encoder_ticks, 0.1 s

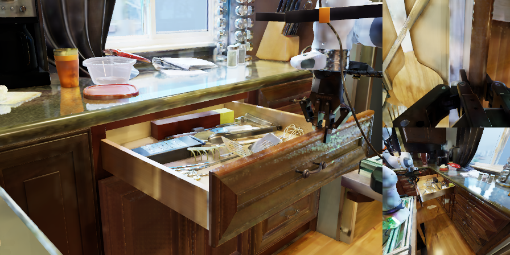R joints 42 -6 32 -159 3 155 -28, 369 -111 -58, 0 1 -100, -14 99 1, 19. Camera 1118 450 245, -52 -80 -30, -84 54 0
2526,1985,2407,242,2082,3806,1729,19

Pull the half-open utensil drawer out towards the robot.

2547,1963,2416,221,2108,3813,1724,1
